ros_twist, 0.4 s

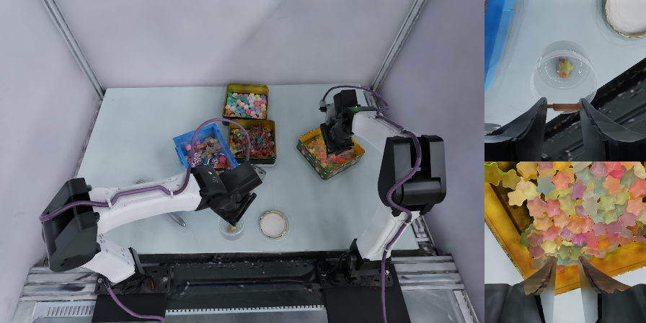R 378 -305 72, 36 -2 -93, 17 -98 9, 22. L 152 33 108, 28 -24 -93, -64 -77 0, 31. Camera -142 16 859, 53 -2 -85, -3 -100 1

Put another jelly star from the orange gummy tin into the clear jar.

right_twist: {linear: {x: -0.018, y: 0.001, z: -0.072}, angular: {x: 0.00, y: 0.21, z: 0.00}}
right_gripper: {position: 0.022}
left_twist: {linear: {x: -0.001, y: 0.003, z: -0.080}, angular: {x: 0.00, y: 0.00, z: 0.00}}
left_gripper: {position: 0.000}
